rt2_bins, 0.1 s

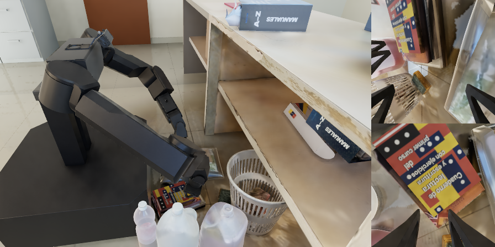R 364 -181 -261, -26 22 -94, 38 92 11, 39. L 369 16 -246, 5 -66 -75, -6 74 -67, 99. Camera 252 -850 573, 12 82 -56, 99 -14 0

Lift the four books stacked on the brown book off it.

0 123 124 129 127 133 126 190 128 128 128 128 128 129 0
